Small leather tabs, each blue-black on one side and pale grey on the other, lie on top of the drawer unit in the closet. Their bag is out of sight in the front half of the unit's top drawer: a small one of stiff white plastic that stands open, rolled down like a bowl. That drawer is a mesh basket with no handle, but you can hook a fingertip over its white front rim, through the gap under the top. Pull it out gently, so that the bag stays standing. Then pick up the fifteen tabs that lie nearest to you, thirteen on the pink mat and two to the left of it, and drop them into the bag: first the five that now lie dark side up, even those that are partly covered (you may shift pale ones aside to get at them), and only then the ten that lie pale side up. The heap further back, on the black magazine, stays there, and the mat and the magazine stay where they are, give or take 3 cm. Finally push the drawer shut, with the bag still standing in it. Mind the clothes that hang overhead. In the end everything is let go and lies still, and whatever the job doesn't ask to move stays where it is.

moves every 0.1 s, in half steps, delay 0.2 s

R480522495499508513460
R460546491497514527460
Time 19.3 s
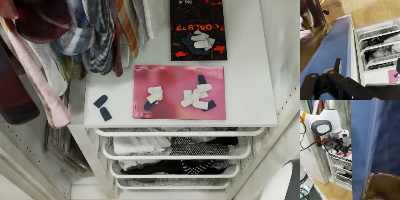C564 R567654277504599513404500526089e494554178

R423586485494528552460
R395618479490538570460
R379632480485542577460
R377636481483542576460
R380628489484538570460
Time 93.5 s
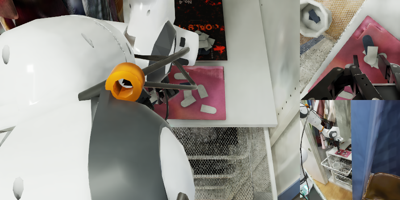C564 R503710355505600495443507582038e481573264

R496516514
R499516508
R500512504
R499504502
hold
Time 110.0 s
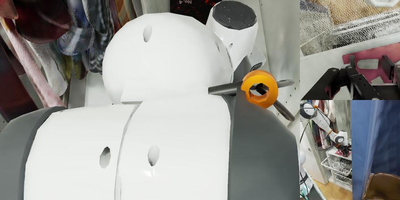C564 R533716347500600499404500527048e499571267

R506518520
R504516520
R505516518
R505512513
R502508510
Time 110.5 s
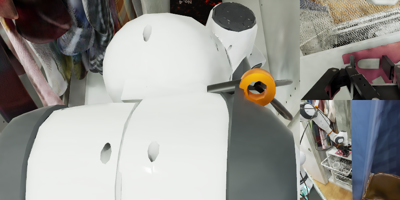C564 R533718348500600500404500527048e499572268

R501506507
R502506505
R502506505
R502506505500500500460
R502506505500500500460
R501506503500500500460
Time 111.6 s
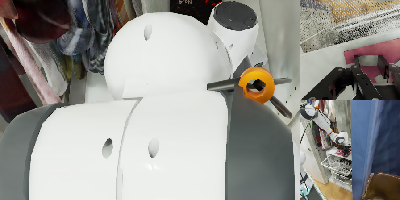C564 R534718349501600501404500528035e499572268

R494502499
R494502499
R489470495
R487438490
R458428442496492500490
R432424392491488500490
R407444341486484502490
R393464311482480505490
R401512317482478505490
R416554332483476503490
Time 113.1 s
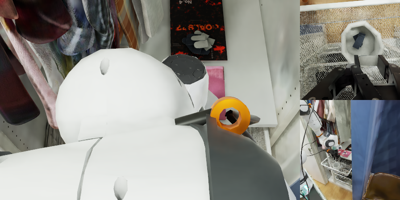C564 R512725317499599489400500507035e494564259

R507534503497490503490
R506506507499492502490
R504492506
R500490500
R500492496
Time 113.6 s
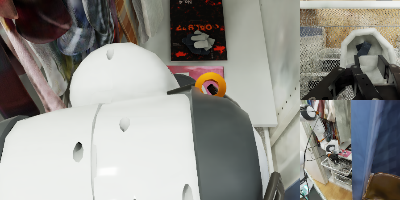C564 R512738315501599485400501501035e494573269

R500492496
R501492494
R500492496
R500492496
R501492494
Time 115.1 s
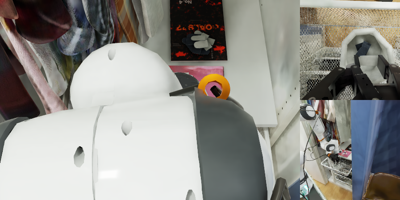C564 R512737315500599485400500498035e494572268

R500500500500502500514
R500500500500502500511
R500476500500500500505
R499452502
R500406504504496500494
R496368505506492501500
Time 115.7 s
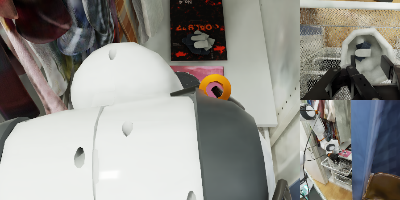C564 R513736315500599485400500498044e494571267

R502352525508490501500
R506350545510488502500
R523388581512486503500
R537428611513484501500
R550470637511480500500
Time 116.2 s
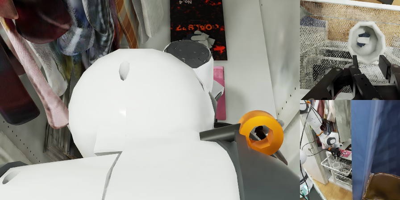C564 R515714320501599488401500490040e497561254

R558502654510478498500
R562528664509478500500
R555548670508478501500
R539560645505480502500
R525566619505482502500
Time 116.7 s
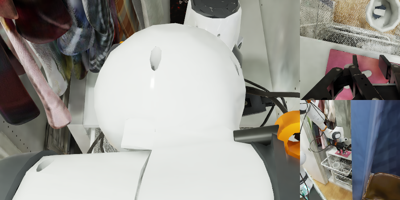C564 R526703342501600497402501479040e501562256

R505556581503488503500
R491544553503492503500
R485530537503496503500
R483522527502496505500
R483520523e508518517
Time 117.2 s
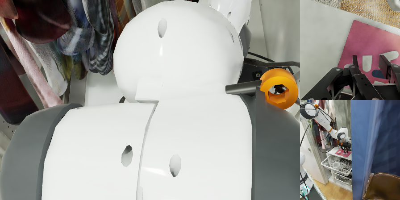C564 R533709357503600499404502472040e502571267

R484520521
R488520517
R492516512
R497510507
R498504504
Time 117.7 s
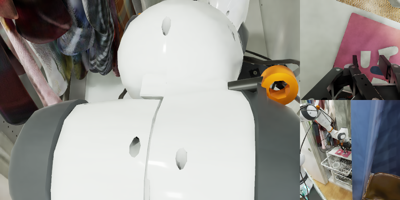C564 R531711359500600500405500470040e503572269

hold
hold
R501496498
R499496497
R499496497
R499496497
R499496497
R499496497
R499496497
R499496497
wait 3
R500500496
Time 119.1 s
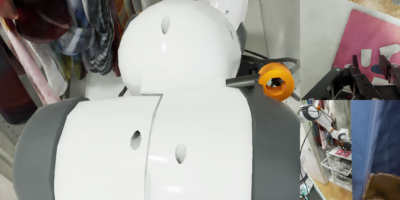C564 R530712360500600500405500470040e503574270

R500500496
R500502496
hold
hold
hold
hold
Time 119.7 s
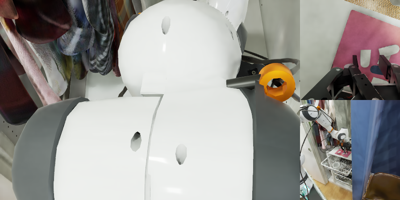C564 R530712360500600500405500470040e503573270

hold
R502510505501500498490
R504520511501500498490
R505528509501500498492
R505534509
R507536510
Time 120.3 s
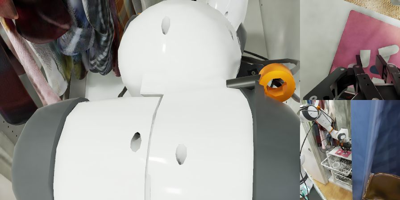C564 R530712360500600500405500470030e503574270

R507534510
R507530510
R506526511
R506524511
R505524513
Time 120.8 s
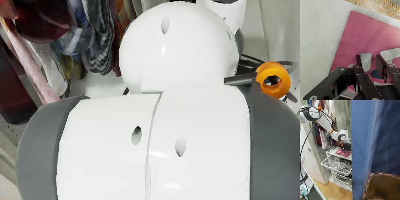C564 R530715359500600500405500470030e503575271

R505522513
R505520513
R505518513
R505516513
R502514514
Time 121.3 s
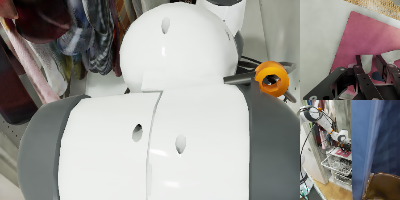C564 R530716359501600500405501470030e503576272

R502510514
R501506512
R500506509
R499506506
R500506504
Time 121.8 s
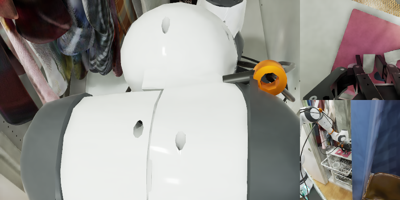C564 R531718360501600500405501470030e503577273

R500506504
R500506504
R500506504500502500470
R501506503500502500470
R501508503500502500473
R499502497498500499482
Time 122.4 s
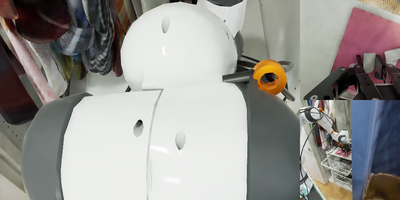C564 R531717361500600501405501470022e503577273

R497502497498500499483
R497502497498500499483
R497502497
R497502497
R497502497
R497502497
R495474491
R493444486
R475434438496502500490
R458426389494504499490
R443436340489506500490
R433446309487508499490
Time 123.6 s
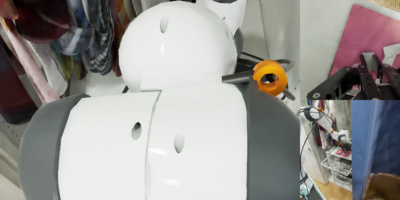C564 R530715361500600502405501470017e502575271

R431466299487510499490
R431484299487512499490
R441524320490512498490
R451560342490512498490
R468600382491512496490
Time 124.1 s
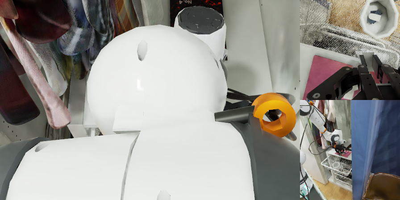C564 R518712333500600493404498474017e499564259

R479628420492512499490
R489620456493512497490e494564576
R498604475493510497490
R504562491496508498490
R503526503500508500490
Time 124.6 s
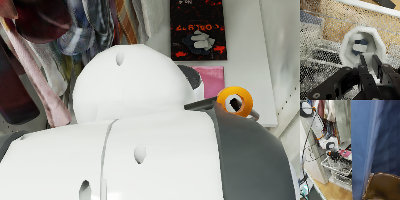C564 R512731315501599486402498478017e496568263

R501502507502506501490
R499490506502506501490
R497486501
R496488498
R497488497
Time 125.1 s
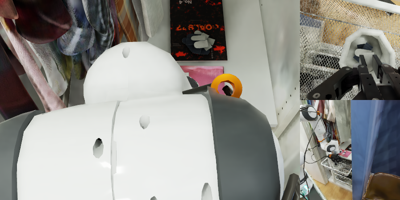C564 R513738315501599485402498479017e496573269

R497488497
R497488497
R498490495
R499492493
R498496490
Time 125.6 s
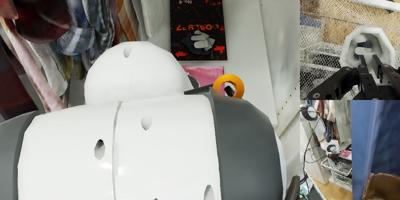C564 R512738316501599485402498481017e497573269

R500498491
R499498493
hold
hold
hold
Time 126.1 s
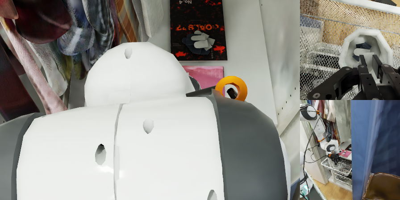C564 R512737314500599485402498482017e497572268

hold
R502500501500500500531
R502500501500500500531
R500474500500500500530
R502450501500500500522
R501402503503502499513
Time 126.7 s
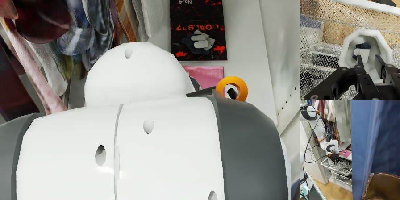C564 R512737314500599485402498482030e497571267

R505362504
R508348530507504499500
R507348556509506500500
R514388594511508500500
R524430625510508498500
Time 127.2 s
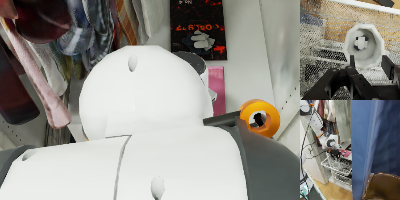C564 R513719319500599488401498483048e498563257

R532474653509508495500
R536506668507508494500
R538534678506508496500
R536552681506508496500
R525562654503506497500
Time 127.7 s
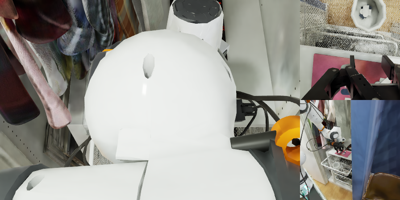C564 R517703340499600497401499488048e500560254

R516568624503504499500
R505556581e502570569
R498542552
R496528533
R496520523
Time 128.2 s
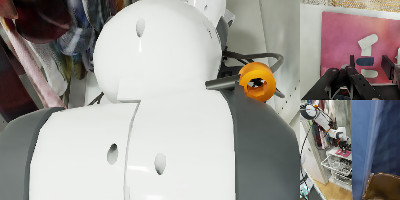C564 R522709361501600500400501493048e500572268

R494516517
R493518515
R494518513
R496516509
R499510506
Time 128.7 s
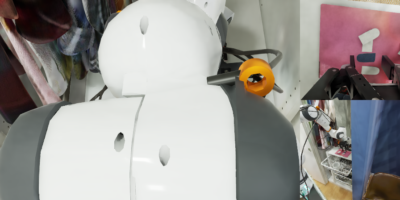C564 R522711364500600500400500492048e500574270

R501504503
hold
R501494498
R499494497
R499496497
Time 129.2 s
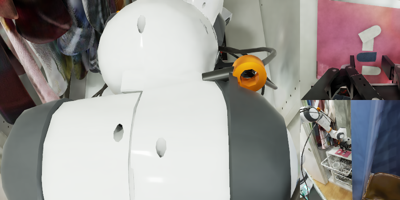C564 R521713365500600500400500493048e500576272

R500496496
R500496496
R500496496
R500496496
R500496496
R500496496
R500496496
R500496496
R500498496
R500500496
R500500496
R500500496
hold
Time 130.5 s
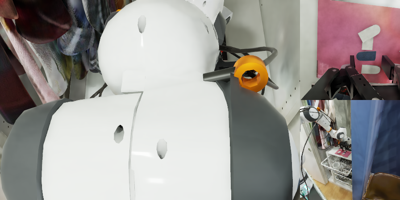C564 R521712365500600500400500493048e500576272

hold
hold
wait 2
R501512507501496498500
R502522510
R502528510
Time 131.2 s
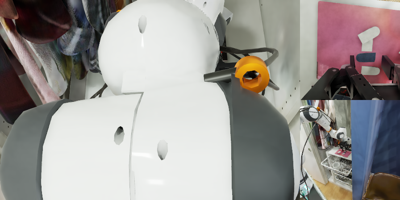C564 R521712364500600500400500493048e500576272

R501536512
R501536512
R501534516
R501530518
R502528521
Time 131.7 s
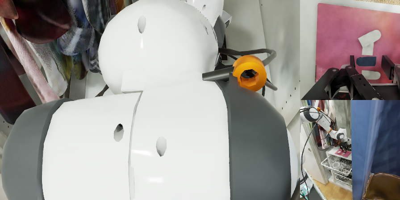C564 R521714363500600498400500491048e500576272

R501526522
R503526523
R503524523
R503522523
R503520523
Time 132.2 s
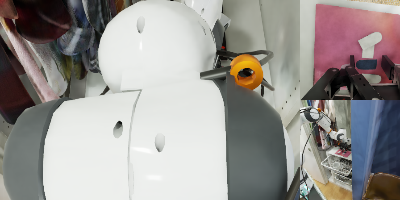C564 R521716363500600498400500491048e500577273

R503518523
R502516521
R503512517
R503506512
R502506510
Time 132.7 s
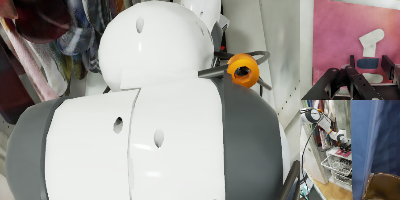C564 R521718364501600499400501491048e499579274

R501506507
R501506507
R502506505
R502506505
R502506505
R502506505
R501508503500500500460
R501508503500500500460
R501508503500500500460
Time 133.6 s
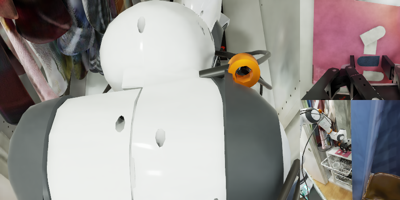C564 R521718365501600500400501491047e500579274

R500506496500500500464
R500506496500500500465
R500506496500500500465
R500506496
R500506496
